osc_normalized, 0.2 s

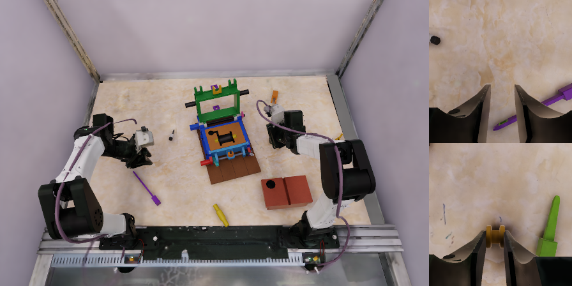R 382 -229 21, 63 29 -72, 44 -90 3, 19. L 255 239 117, 20 -73 -65, -97 -25 -1, 28. Camera -159 -17 945, 49 3 -87, 0 -100 -3

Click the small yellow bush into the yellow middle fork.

[0.002, -0.001, 0.081, 0.001, -0.003, -0.001, 1.00, 0.000, 0.000, 0.000, 0.000, 0.000, 0.000, 0.35]
